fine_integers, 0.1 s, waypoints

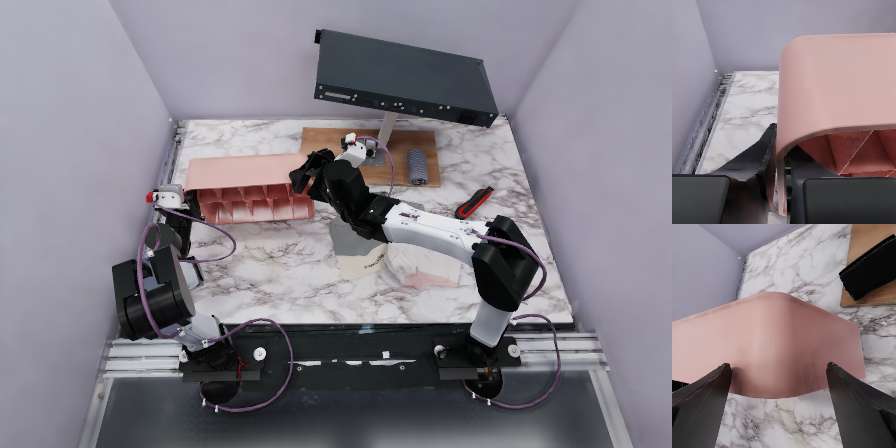R 368 93 224, 87 41 -28, 16 -76 -63, 80. L 366 388 181, 99 -2 17, -2 -100 -1, 3. Camera -167 40 936, 49 -1 -87, -2 -100 0
36817,9295,22397,-20764,2775,-13164,8027,36601,38843,18067,20197,-295,23952,251

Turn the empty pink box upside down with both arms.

37421,9990,22090,-20336,3195,-13058,8044,36576,38751,17668,20426,-153,23407,0
